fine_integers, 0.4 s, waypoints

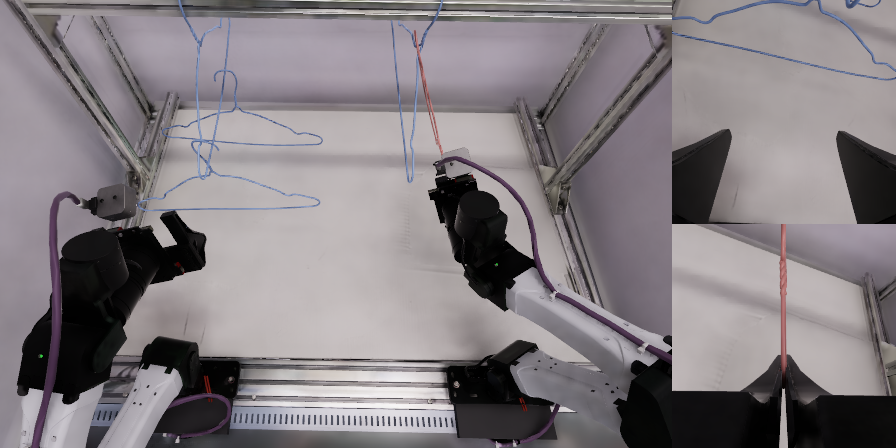R 342 -204 211, 98 4 -19, 10 -94 33, 3. L 182 289 261, 90 -2 -43, 11 -96 26, 88. Camera -115 14 853, 49 1 -87, 2 -100 0
34240,-20363,21142,22384,4397,18673,276,18154,28898,26100,25027,3464,15748,8835

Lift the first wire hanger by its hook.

34868,-22767,21508,21522,5792,18848,0,18155,28898,26106,25024,3465,15751,8836
